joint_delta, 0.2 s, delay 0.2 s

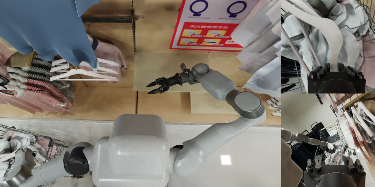R joints 59 38 -121 91 103 -3 -76, 385 -76 290, -28 93 -25, 84 10 -53, 64. L joints 101 -29 -27 -49 -102 24 -15, -12 807 -213, -7 38 -92, 84 -47 -26, 24. Camera -9 -47 1312, 34 2 -94, 2 -100 -1

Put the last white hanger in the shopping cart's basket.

R500500500500500500500501 L474504543518486490508476
